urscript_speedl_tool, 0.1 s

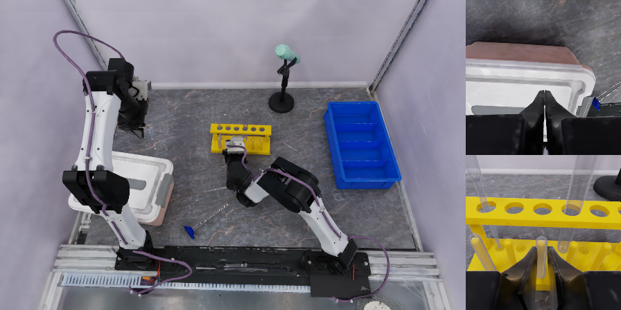R -20 890 568, 2 -5 100, 100 -1 -2, 12. L -312 720 497, 2 97 24, 99 0 -10, 0. Camera 967, -3 87 50, 100 4 0

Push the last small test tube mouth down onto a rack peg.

speedl(in_tool([0.000, 0.000, 0.000, 0.00, 0.00, 0.00]), a=5) # right
rq_move(196) # right
speedl(in_tool([0.000, 0.000, 0.000, 0.00, 0.00, 0.00]), a=5) # left
rq_move(255) # left
